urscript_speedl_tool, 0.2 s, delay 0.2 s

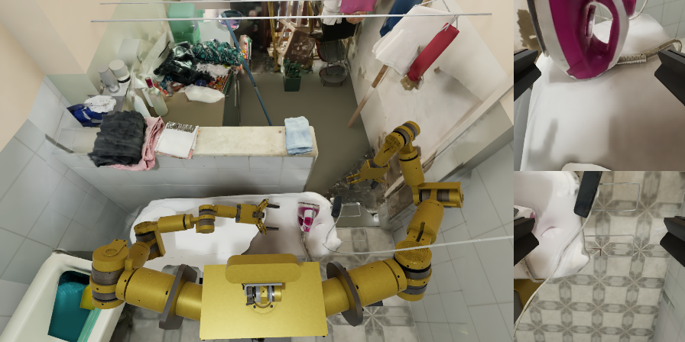R 469 1165 555, 0 100 0, 100 0 3, 91. L 101 1281 452, 83 55 9, -7 26 -96, 91. Camera 1458, 0 87 48, 100 0 0

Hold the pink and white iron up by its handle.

speedl(in_tool([0.000, 0.000, 0.000, 0.00, 0.00, 0.00]), a=5) # right
rq_move(0) # right
speedl(in_tool([0.043, 0.023, 0.026, -0.02, 0.12, 0.19]), a=5) # left
rq_move(1) # left
